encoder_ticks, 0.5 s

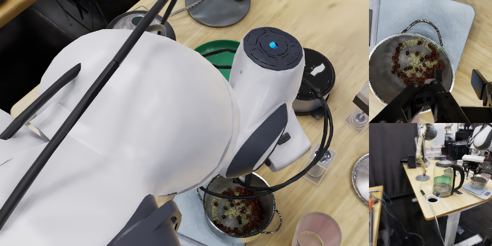R joints -28 16 11 -136 -4 151 67, 484 -143 93, -1 1 -100, 99 16 -1, 44. Camera 117 -178 921, 44 17 -88, 36 -93 0
1726,2230,2178,497,2000,3770,2805,44

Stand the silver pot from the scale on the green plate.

1735,2256,2168,501,1985,3793,2818,44
